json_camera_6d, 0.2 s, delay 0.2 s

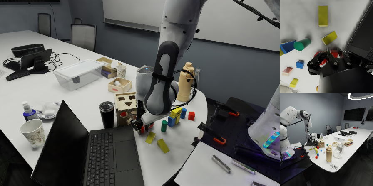R 16 196 789, -3 84 54, -86 25 -44, 39. Camera 609, 2 -84 -54
{"arm": {"position": [0.016, 0.196, 0.789], "rotation": [0.503, 0.477, -0.720, -0.864, 0.245, -0.440], "gripper": 0.039}}

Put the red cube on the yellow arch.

{"arm": {"position": [0.016, 0.194, 0.787], "rotation": [0.502, 0.475, -0.723, -0.865, 0.247, -0.438], "gripper": 0.040}}
